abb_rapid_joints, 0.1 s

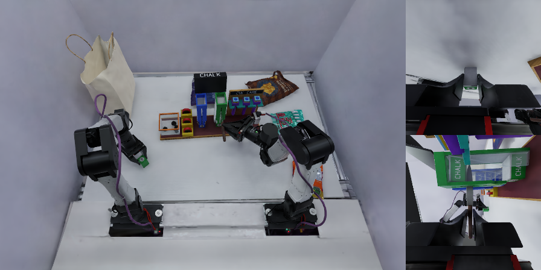R joints 20 109 26 82 -30 91, 335 -57 142, 64 77 -3, -4 0 -100, 12. L joints 11 100 57 -52 4 -33, 234 318 28, -10 -10 -99, 70 -71 0, 31. Camera -171 40 954, 49 0 -87, -1 -100 0
T_ROB_R: MoveAbsJ [19.8,109.3,26.1,82.0,-30.1,90.6], vmax, fine, tool0;
T_ROB_R: g_MoveTo 11.9;
T_ROB_L: MoveAbsJ [10.8,100.3,56.7,-52.4,4.3,-33.4], vmax, fine, tool0;
T_ROB_L: g_MoveTo 31.4;

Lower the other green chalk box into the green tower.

T_ROB_R: g_MoveTo 0.0;
T_ROB_L: MoveAbsJ [10.3,98.6,58.9,-56.5,3.6,-35.4], vmax, fine, tool0;
T_ROB_L: g_MoveTo 18.1;
